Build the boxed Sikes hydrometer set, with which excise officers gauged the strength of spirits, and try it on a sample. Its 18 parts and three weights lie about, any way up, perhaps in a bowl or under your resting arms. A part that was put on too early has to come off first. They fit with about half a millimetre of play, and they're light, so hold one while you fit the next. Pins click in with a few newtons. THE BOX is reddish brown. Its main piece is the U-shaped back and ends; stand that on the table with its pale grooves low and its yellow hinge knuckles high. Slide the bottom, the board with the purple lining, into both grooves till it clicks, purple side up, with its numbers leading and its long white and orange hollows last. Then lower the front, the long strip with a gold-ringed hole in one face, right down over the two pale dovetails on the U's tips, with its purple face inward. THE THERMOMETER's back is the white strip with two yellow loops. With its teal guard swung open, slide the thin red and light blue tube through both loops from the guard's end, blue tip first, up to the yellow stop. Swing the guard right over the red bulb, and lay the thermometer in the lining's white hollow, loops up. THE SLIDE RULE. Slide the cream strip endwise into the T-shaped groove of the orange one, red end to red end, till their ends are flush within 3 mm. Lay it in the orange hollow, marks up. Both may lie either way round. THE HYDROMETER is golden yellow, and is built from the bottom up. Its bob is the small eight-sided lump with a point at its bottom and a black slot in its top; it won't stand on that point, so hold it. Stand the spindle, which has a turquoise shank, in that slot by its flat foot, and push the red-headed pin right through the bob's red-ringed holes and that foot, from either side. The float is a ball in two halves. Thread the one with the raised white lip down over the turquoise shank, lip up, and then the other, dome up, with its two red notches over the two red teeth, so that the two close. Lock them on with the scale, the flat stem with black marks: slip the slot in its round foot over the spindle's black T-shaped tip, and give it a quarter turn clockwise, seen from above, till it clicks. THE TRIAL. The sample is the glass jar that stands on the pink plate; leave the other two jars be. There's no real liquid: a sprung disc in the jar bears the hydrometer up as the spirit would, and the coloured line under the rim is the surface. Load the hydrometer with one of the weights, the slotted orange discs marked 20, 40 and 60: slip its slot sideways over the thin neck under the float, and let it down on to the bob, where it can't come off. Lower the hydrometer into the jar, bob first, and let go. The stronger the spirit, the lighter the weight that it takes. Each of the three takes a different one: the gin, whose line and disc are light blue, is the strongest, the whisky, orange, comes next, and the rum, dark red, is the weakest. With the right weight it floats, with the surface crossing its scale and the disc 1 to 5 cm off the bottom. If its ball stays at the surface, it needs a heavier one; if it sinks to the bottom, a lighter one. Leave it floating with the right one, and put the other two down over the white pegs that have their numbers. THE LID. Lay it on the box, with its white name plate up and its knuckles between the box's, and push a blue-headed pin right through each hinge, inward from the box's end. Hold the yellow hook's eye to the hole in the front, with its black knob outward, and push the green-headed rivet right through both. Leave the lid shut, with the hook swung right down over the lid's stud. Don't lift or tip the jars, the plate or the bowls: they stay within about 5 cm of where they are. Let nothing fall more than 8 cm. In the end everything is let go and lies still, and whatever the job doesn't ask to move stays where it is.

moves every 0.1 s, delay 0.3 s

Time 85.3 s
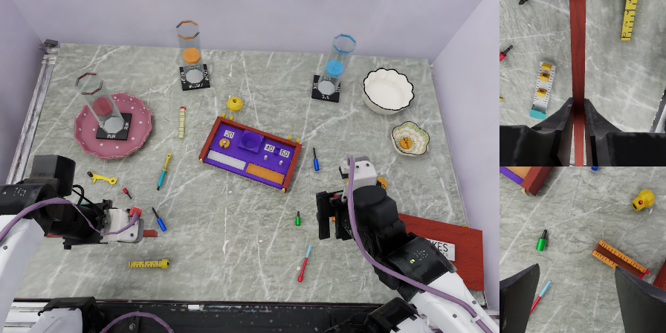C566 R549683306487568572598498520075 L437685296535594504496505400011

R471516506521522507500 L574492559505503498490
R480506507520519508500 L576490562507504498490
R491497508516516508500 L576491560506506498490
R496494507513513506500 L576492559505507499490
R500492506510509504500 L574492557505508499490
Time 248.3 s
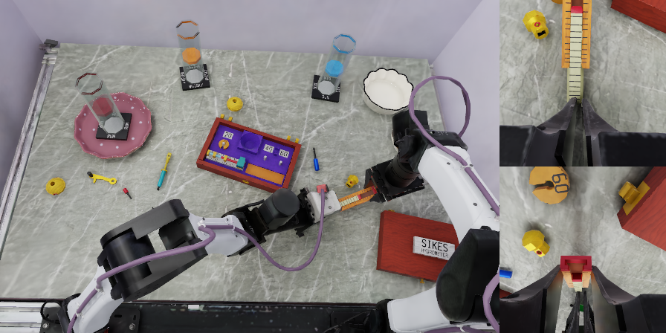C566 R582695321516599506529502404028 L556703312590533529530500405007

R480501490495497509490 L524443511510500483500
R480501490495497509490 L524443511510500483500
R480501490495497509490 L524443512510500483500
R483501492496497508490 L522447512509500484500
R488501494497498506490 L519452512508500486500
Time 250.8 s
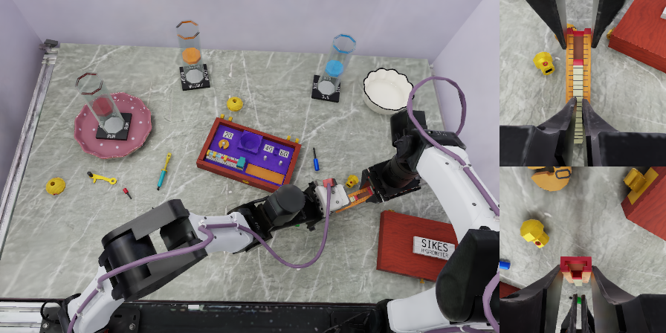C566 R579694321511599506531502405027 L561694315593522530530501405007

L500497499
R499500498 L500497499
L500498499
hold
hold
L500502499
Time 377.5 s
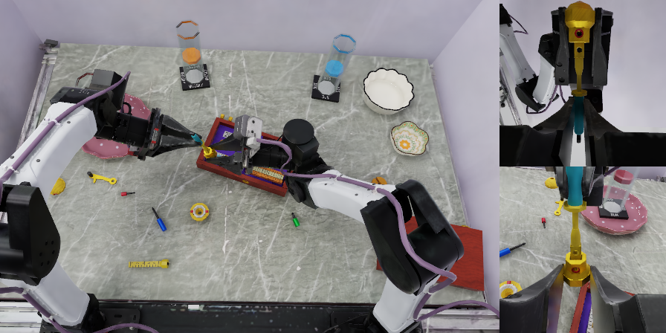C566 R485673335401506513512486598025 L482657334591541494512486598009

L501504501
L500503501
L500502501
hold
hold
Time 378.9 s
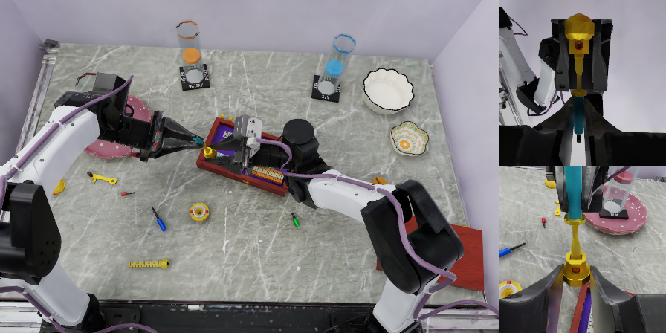C566 R485673335401506513512486598025 L483660334591540494512486598009

R497485500505498504490 L500510500499499504491
R497485500505498504490 L500510500499499504491
R497485500506498504490 L500509500499500504491
R498487500505499503490 L500507500500500504491
R499490501504499503490 L500505500500500503491
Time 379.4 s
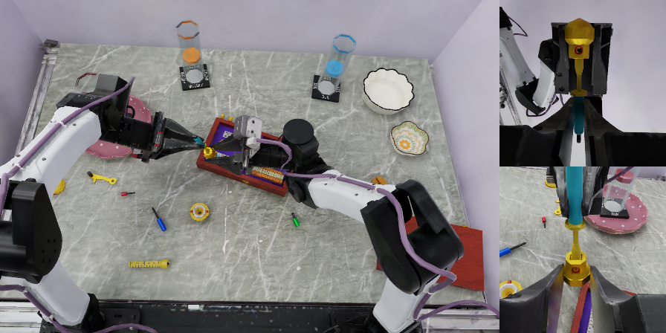C566 R486673335401506513512486598025 L483661334592540494512487598009

R500493502503500502490 L500503500
R501495503 L500502500500500502491
R501495503
R501495502
R500495502
R500495502
R500495502
R500495502
R500495502
R500495502
R500495502
R499495501
R499495501
R499496500 L500502500
R500496501 L500502500
R500497500 L500503500
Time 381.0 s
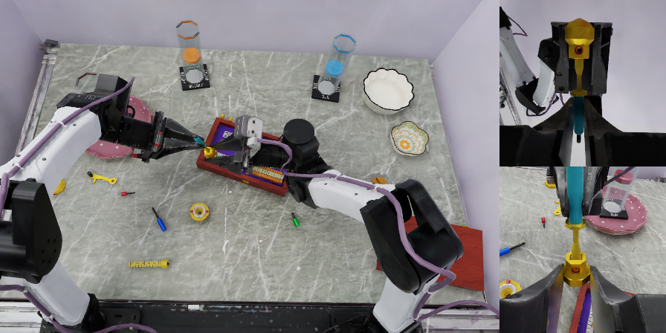C566 R486673336401505513512485598025 L483660335592540494512486598009

R500497501 L500503500
R500497500 L500503499
R500497501 L500502499
R500497500 L500502499500500501514
R500497500 L500502499500500501514
R500497500 L499502499500500501513
L499497499
R501508499495501497490 L499494499499500496500
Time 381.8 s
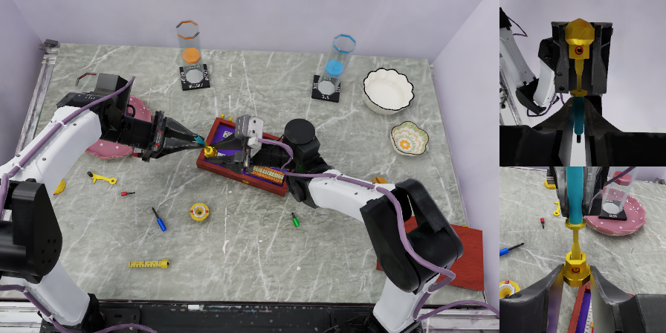C566 R486671336401503513512482598025 L483662335590543495512486598021

R501510499494501496490 L499493499499500495500
R501510499494501496490 L499493499499500495500
R501510499494501496490 L499493499499500495500
R501507500495501497490 L500493499500500496500
R501504500497501498490 L494488499500500497500
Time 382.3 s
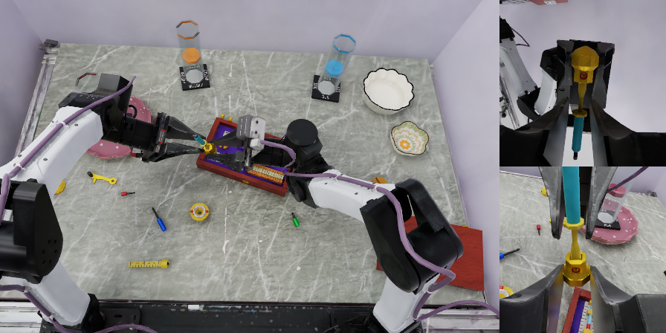C566 R485670336401502512512480597025 L483663335589545495513486598022

L487483500
L475478494508502500500
R500498501 L466472491516505502500
R499498501 L464484478532513505500
L467497466544519508500
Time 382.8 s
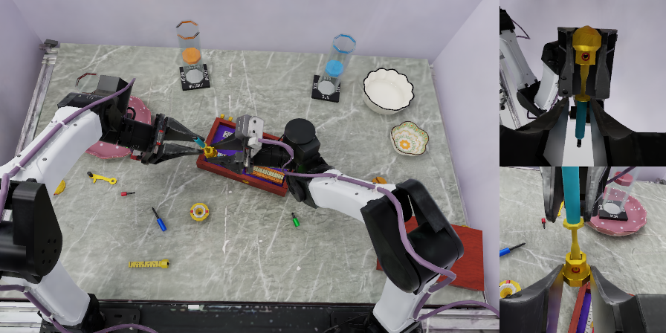C566 R486672335401505512511485598025 L481660334591542494513488598022

L470510458553525511500
L470517455559528514500
L468521461561530515500
L467526468561531516500
L469526478555529516500
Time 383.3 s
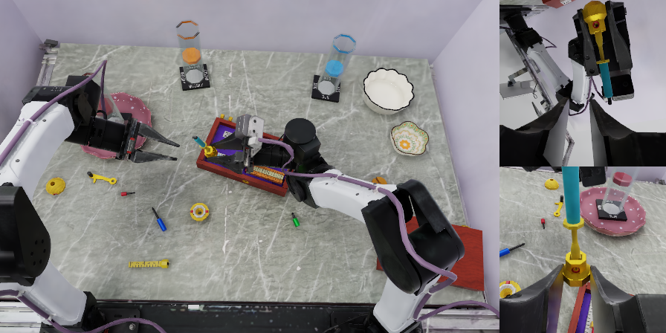C566 R486672336401505513512485598025 L469658325589545497528449581022

L472526484548527515500
L477519490537521513500
L482515493527516511500
L484511494521512510500
L486509495518511509500
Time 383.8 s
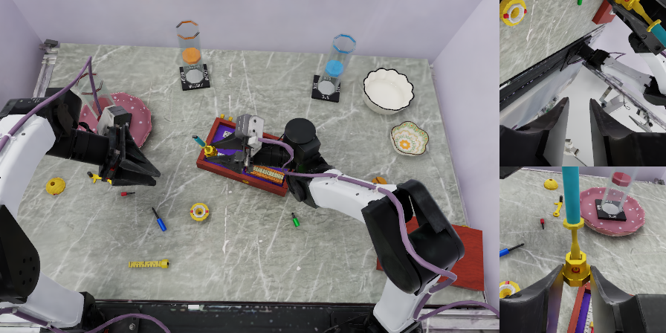C566 R486672336401505513512484598025 L460665318585553501551419528022

L485509495518511509500
L484510496519511509500
L475516492528516512500
L467521488536522514500
L456525476541526516512
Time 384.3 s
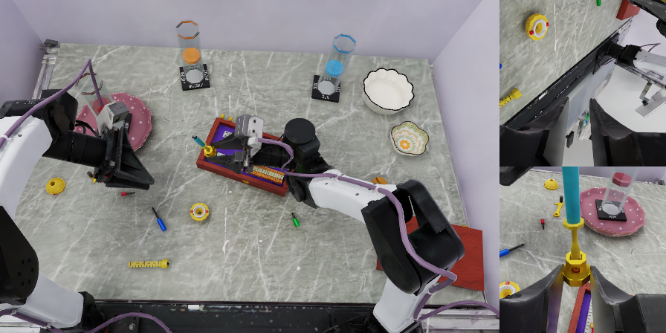C566 R486672336401505513512484598026 L457669317583556501556417506022

L448526466542529517512
L442525451537528516509
L439523440533528516500
L451520448530529515500
L465518457528532515500
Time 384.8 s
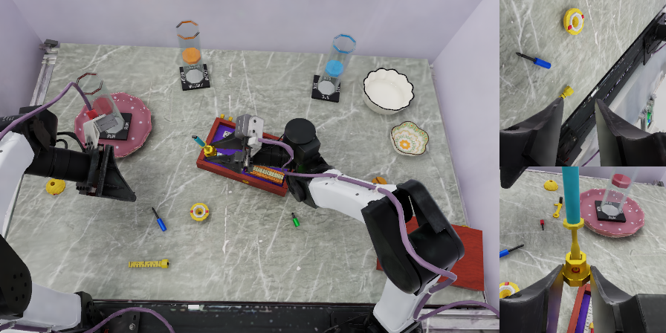C566 R486672336401505513512484598026 L443677309578562508560430462034

L482513473522530514500
L490510483517526511500
L493507489512519509500
L494506491509515508500
L495508493510515508500
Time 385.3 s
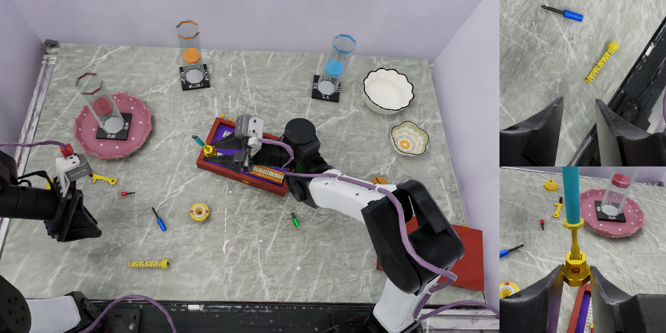C566 R486672336401505513512484598026 L430682297573568509552454428034

L495509495513516510500
L495515517519521512500
L496521539524526514500
L496525561525527514500
L493526575525524514500
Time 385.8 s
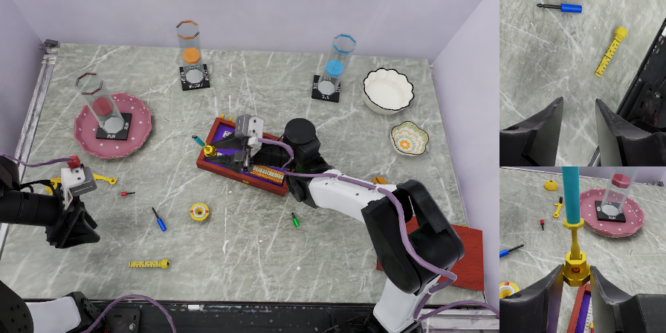C566 R486672336401505513512484598026 L430685296571570508543466416034

L489519572523517512500
L488513562521513511500
L489507543516509510500
L491504531512507508500
L492501521508505507500
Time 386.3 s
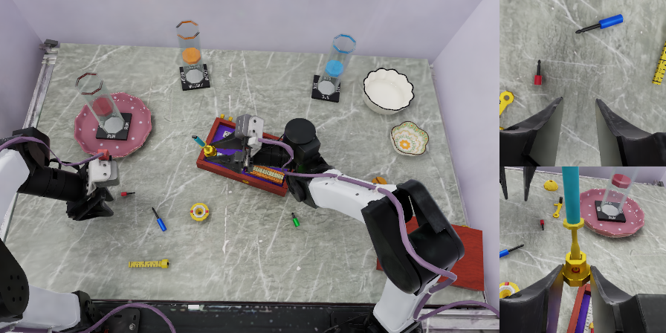C566 R486672336401505513512484598026 L433694316568573506521489403034

L492500515506504507500
L492499512505503506500
L493499510504503506500
L493499509504503506500
L493499509503503506500
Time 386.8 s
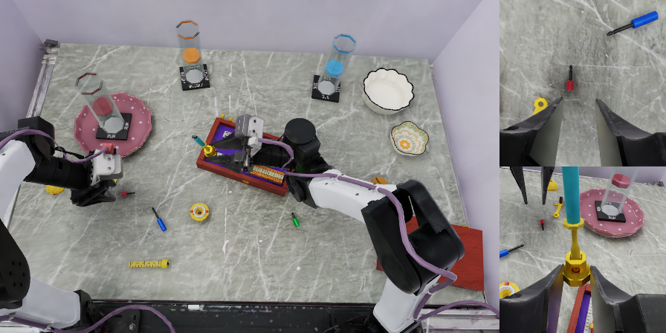C566 R486672336401505513512484598026 L432695322567573509517497402034

L494499507503502505500
L496500504502502504500
L498501501
hold
hold
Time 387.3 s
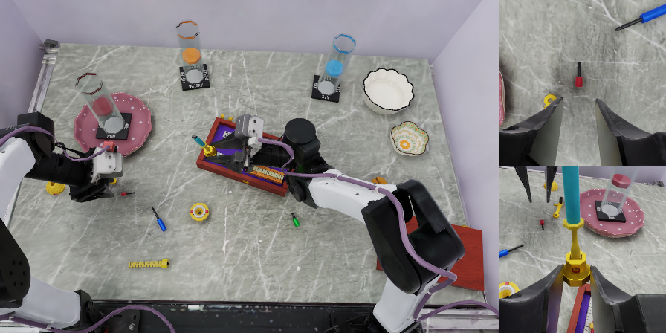C566 R486672336401505513512484598026 L431694324564576510515501401034

hold
hold
L503506500500499499495
L505512501499500499495
L507520501
L509525498497499498500
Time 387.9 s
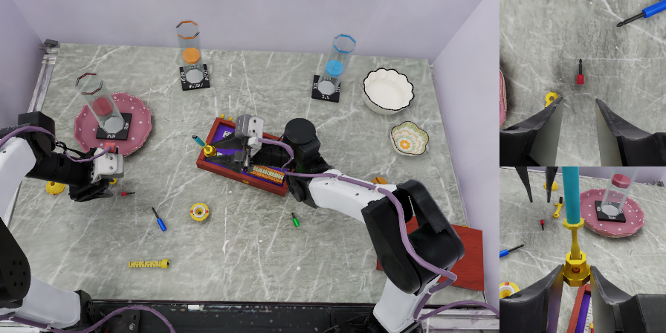C566 R486672336401505513512484598026 L431695324563577510514501401033

L507523495496499498500
L506519495497498498500
L505516496497497499500
L505516494497497498500
L506516494496497498500
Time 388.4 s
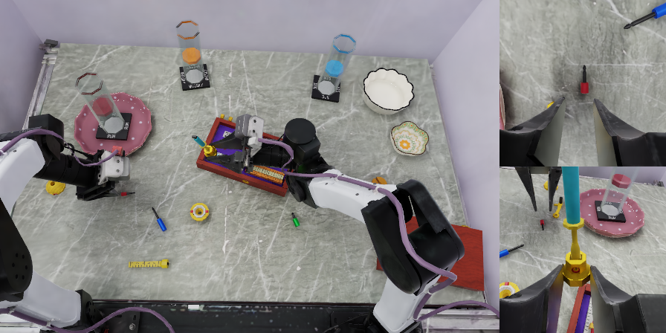C566 R486672336401505513512484598026 L432700326563577510512503401030

L505516494496497498500
L505515493496497498500
L505514493496498498500
L505513492496498498500
L504510492496498498500
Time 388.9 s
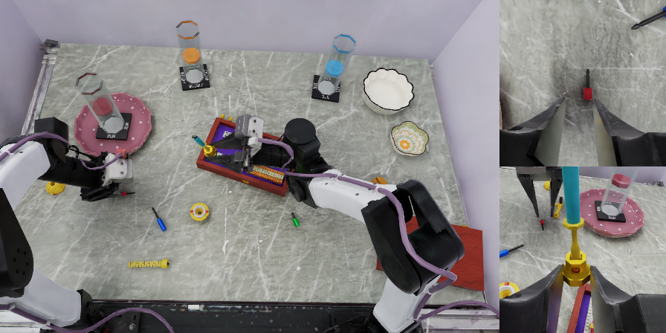C566 R486672336401505513512484598026 L433704326563577511512504401030

L504508491496497498500
L504507491495497498500
L504506491495497498500
L504506491495497498500
L504506491495498498500
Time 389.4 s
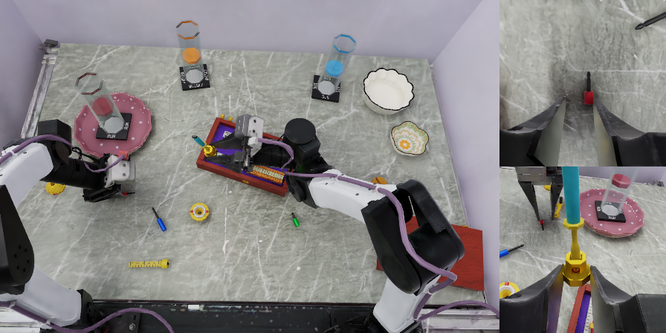C566 R486672336401505513512484598026 L433706327563577511512504401030

L503505492496498498500
L502503495497499498500
L502501497
hold
hold
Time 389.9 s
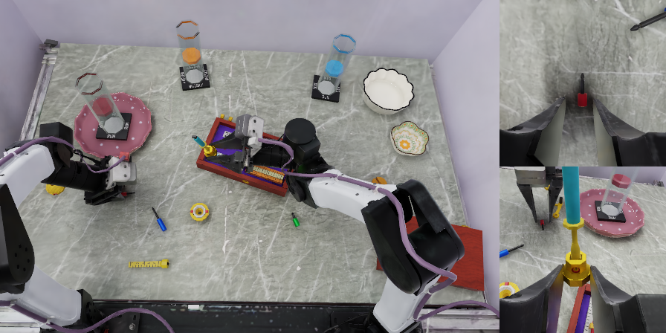C566 R486672336401505513512484598026 L434707325563577509514501401030

hold
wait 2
L501499499500500499470
L501499499500500500470
L500499499500500500481
L500499499500500500493
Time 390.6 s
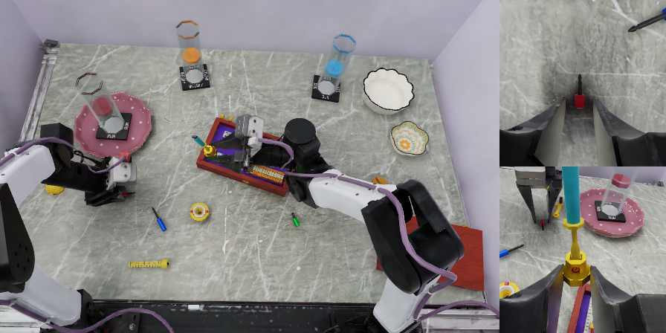C566 R486672336401505513512484598026 L434708325564577509514500401019

L500499499500500500493
L500499499500500500493
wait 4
L499490500
L498480500
L502461502
L505442508504501500493
L527434520508506496493
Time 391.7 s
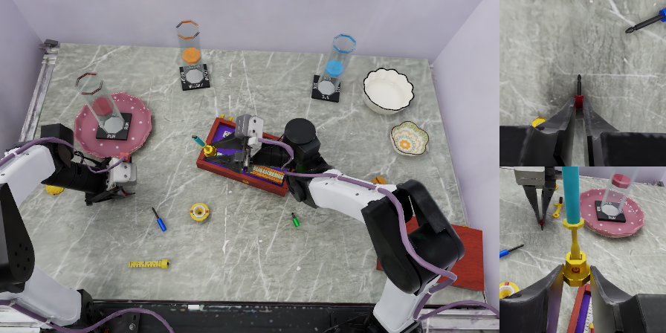C566 R486672336401505513512484598026 L434707323564576507514497401008

L549437524509511492493
L570445527509515488493
L578450529508515486493
L574453532509513485493
L570458533508512485493
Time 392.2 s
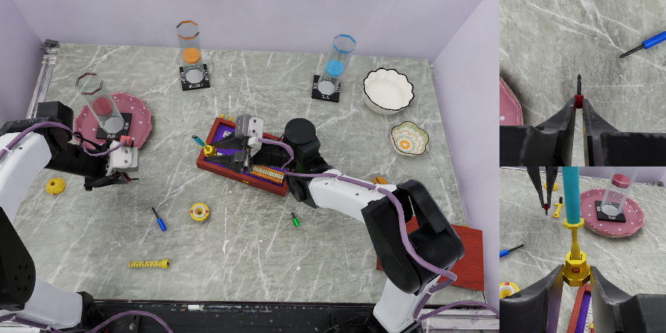C566 R486672336401505513512484598026 L446688329568573506503506400008

L556469525506508489493
L545476519505504492493
L531483513504501495493
L522486513504499497493
L513487515505499497493
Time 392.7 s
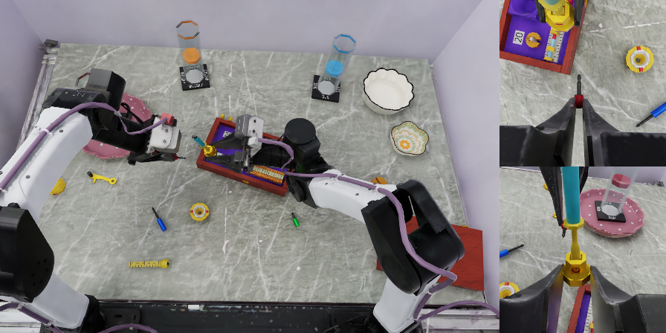C566 R486672336401505513512484598026 L471675334578562497488511401008

L508488516506499498493
L505489515506499498492
L505490515506499498492
L505491515507500498492
L505490515507500498492
